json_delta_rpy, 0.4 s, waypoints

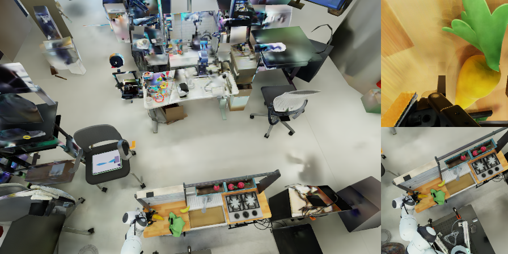R 611 146 28, 4 -51 -86, 95 -25 19, 59. Camera 420 -136 1851, 50 -5 -86, -9 -100 0

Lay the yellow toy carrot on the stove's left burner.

{"arm": {"position": {"x": 7.1, "y": 0.5, "z": -6.2}, "rotation": {"roll": 0.8, "pitch": -0.5, "yaw": 1.3}}}
